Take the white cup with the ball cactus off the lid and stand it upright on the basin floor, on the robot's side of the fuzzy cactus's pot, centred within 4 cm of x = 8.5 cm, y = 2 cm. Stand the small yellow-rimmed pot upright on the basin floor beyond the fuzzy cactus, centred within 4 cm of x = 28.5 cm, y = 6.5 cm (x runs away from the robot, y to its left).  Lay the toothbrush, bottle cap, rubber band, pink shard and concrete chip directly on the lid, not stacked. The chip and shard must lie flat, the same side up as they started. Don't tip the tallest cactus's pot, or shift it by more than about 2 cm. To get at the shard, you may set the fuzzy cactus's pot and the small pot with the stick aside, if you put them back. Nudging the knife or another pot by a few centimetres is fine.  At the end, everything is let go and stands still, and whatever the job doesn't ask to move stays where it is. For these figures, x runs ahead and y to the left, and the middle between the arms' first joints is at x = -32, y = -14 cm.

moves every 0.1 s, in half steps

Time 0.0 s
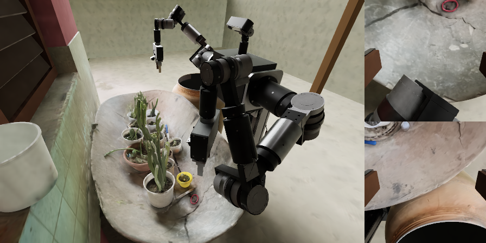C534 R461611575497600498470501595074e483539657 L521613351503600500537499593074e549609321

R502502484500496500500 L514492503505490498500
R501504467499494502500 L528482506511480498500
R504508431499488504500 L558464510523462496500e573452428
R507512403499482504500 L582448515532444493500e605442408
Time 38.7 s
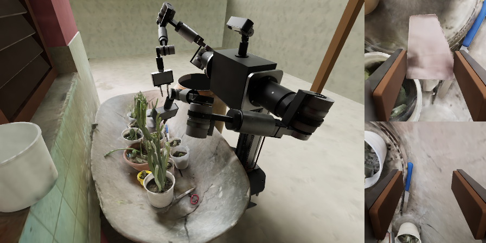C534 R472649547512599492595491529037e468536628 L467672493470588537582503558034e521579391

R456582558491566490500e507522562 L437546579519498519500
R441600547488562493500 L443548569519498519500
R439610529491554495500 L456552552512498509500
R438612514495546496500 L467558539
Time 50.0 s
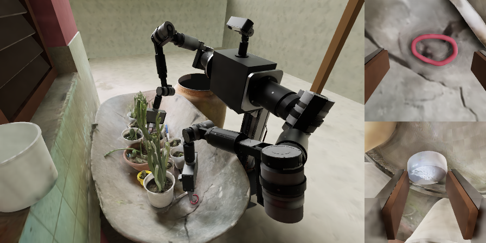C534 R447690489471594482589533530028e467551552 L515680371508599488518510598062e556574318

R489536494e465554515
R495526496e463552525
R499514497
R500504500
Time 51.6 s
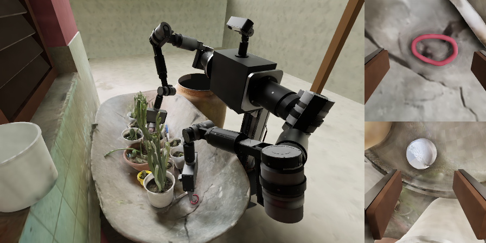C534 R450687490470594483589534530039e464553556 L515680371508599488518510598062e556574318

R561446524508492496500e499470533
R588464527513486494500
R587486512503482486495
R579502494491478478495
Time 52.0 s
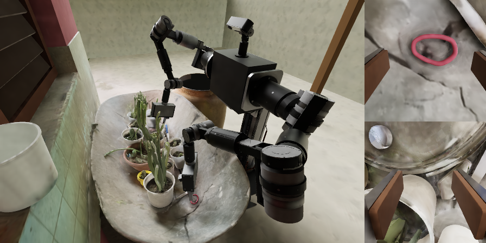C534 R467681493480597483587525541036e463549562 L515680371508599488518510598062e556574318

R564514483480478472490e451544565
R550522473474480467491e441566576
R532518482481488476493
R516510491490492488500
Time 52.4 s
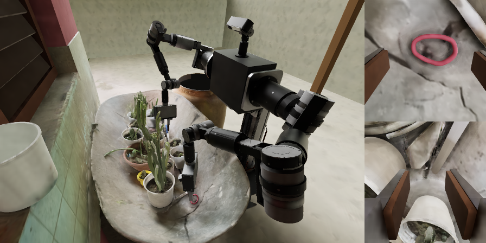C534 R477685489502595467585516550026e455557573 L515680371508599488518510598062e556574318

R508504495494496494500
hold
hold
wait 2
R502512488499500502494
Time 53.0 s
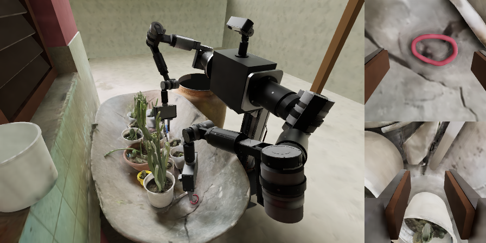C534 R478685488503594466585515550024e454560574 L515680371508599488518510598062e556574318

R504522478499500504494
R507536462496502505487
R510548448495502509488
R509550457495502507492
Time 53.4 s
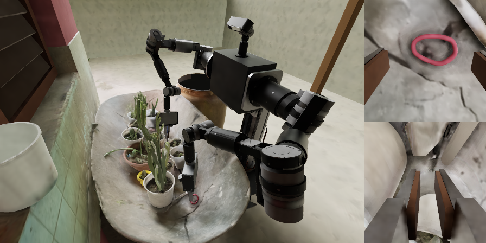C534 R479693480498593463585521548009e453569567 L515680371508599488518510598062e556574318

R510546467496502505500
R507540486
R507536498
R512518513
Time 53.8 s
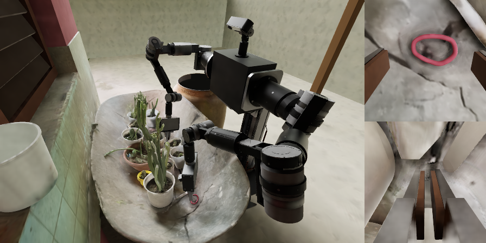C534 R480701477496592462585523547004e452578564 L515680371508599488518510598062e556574318

R523502523
R522496523
R516498521
R503490510505496493506e502480507
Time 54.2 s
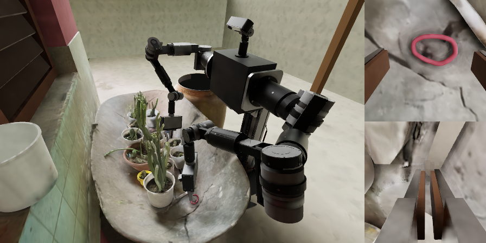C534 R484700482498593462585522548005e452579566 L515680371508599488518510598062e556574318

R493480502509494486506
R474486501505498491517
R465498509503498497515
R470506506503500499516
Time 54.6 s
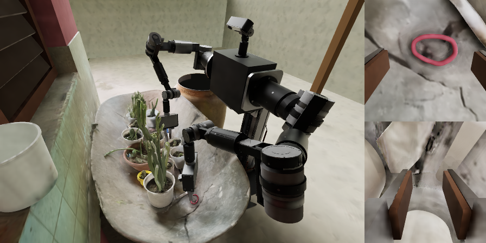C534 R480699483504594466585515551027e453572566 L515680371508599488518510598062e556574318

R473508499500500500511
R481508495500500500511
R485506495500500500508
R491502495
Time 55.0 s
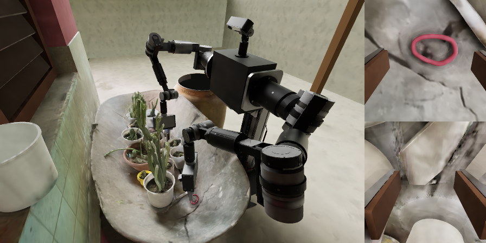C534 R476700482504594466585515551041e453573566 L515680371508599488518510598062e556574318

hold
hold
hold
R500502500
hold
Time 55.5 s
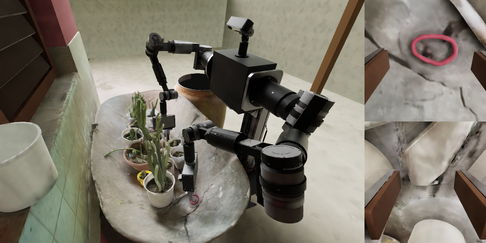C534 R476700482504594466585515551041e453573566 L515680371508599488518510598062e556574318

R500504500
R500504500
R500504500
R500504500
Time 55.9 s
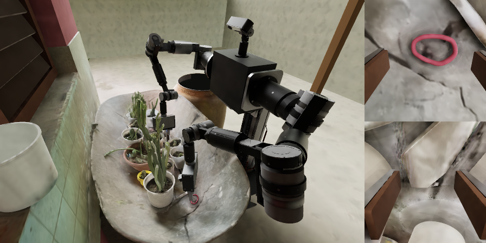C534 R475701482504594466585515551041e452573566 L515680371508599488518510598062e556574318

R500504500
R502504501
R502504501
R500506500
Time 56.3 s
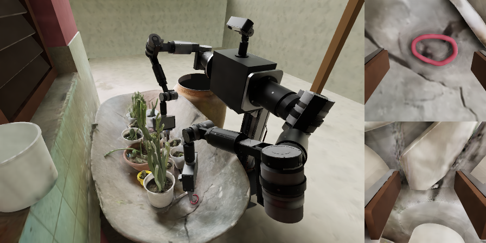C534 R476701482504594466585515551041e452574566 L515680371508599488518510598062e556574318

R500506500
R500500500
R500500500
R499506497
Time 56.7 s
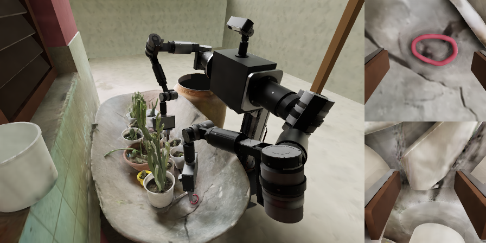C534 R475701482504594466585515551041e452574566 L515680371508599488518510598062e556574318

hold
hold
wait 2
R500500500500500500493
R500502500500500500493
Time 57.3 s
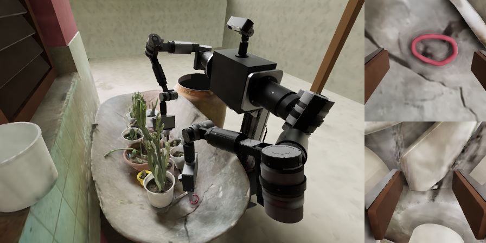C534 R475701482504594466585515551037e452574566 L515680371508599488518510598062e556574318

R500502500500500500486
R500500500500500500488
R500500500500500500494
R500500500500500500495
R500500500500500500495
R506488502500500500505
